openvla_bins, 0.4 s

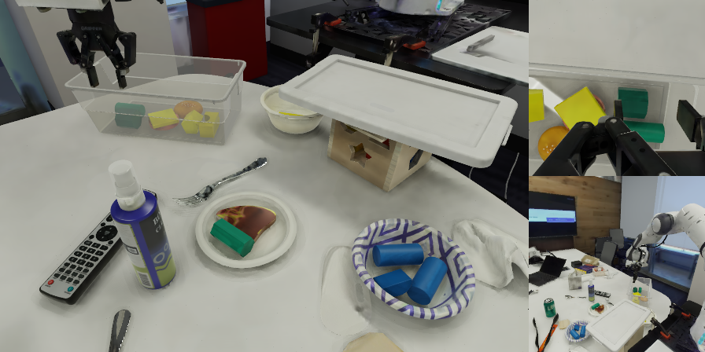R -308 -184 668, -2 83 55, -99 -7 8, 54. Camera 405, 0 -76 -65

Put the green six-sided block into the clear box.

149 130 94 131 84 92 156
